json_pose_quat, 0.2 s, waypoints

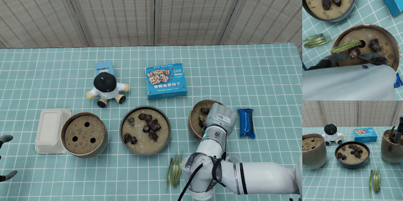R 425 -213 134, 0 23 -97, 87 -48 -11, 27, tips 1 104 120, -9 130 143, -13 84 77, -31 89 70, -47 89 61. L 334 414 173, 46 -36 -81, 88 4 48, 96, tips -1 70 144, 10 156 152, 17 85 87, 30 82 75, 47 84 65. Camera 220 -23 861, 39 0 -92, -3 -100 -1
{"right": {"position": [0.425, -0.213, 0.134], "rotation": [0.099, -0.859, -0.499, -0.056], "gripper": 0.027, "thumb": [0.001, 0.104, 0.120], "index": [-0.009, 0.130, 0.143], "middle": [-0.013, 0.084, 0.077], "ring": [-0.031, 0.089, 0.070], "little": [-0.047, 0.089, 0.061]}, "left": {"position": [0.334, 0.414, 0.173], "rotation": [0.304, 0.693, 0.652, 0.045], "gripper": 0.096, "thumb": [-0.001, 0.070, 0.144], "index": [0.010, 0.156, 0.152], "middle": [0.017, 0.085, 0.087], "ring": [0.030, 0.082, 0.075], "little": [0.047, 0.084, 0.065]}}

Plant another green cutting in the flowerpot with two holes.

{"right": {"rotation": [0.099, -0.859, -0.500, -0.056], "gripper": 0.034}, "left": {"gripper": 0.095}}
